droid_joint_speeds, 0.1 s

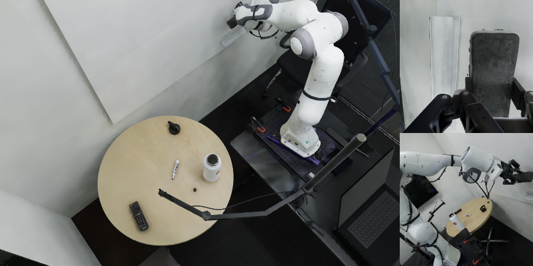R joints 26 7 -38 -129 37 168 40, 647 -163 405, 60 -6 -80, 80 10 59, 48. Camera -226 870 1582, 35 -30 -89, -65 -76 0

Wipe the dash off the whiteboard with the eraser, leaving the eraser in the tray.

[-0.03, 0.02, 0.01, 0.03, 0.08, -0.04, -0.01, 0.91]
